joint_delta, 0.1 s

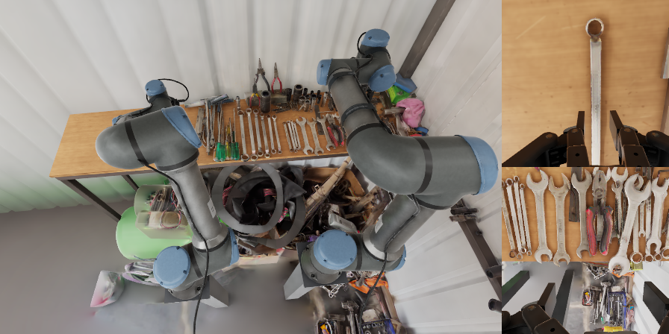R joints -96 -100 -93 -77 90 -6, 536 -438 242, 0 0 -100, 0 -100 0, 88. L joints -72 -121 -96 -53 90 20, 640 314 37, 0 0 -100, -6 -100 0, 28. Camera -177 7 1050, 51 -3 -86, -10 -99 -2

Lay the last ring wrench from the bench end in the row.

L500492496512500500499
